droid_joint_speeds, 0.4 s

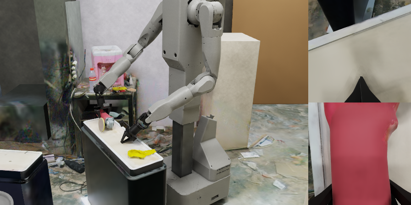R joints -16 -40 43 63 17 -2 56, 487 -319 715, 0 34 -94, 100 -5 -2, 59. L joints -1 5 -19 -66 -2 17 8, 536 59 694, 65 -31 -69, -43 -90 0, 0. Torso joints -135. Base. Camera 1284 1547 1559, -52 -78 -34, -83 55 0

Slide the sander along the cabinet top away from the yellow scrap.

[-0.04, -0.01, 0.01, -0.07, 0.01, 0.10, 0.02, 0.80, 0.00, 0.00, 0.00, 0.00, 0.00, 0.00, 0.00, 1.00, 0.000, 0.000, 0.000, 0.000]
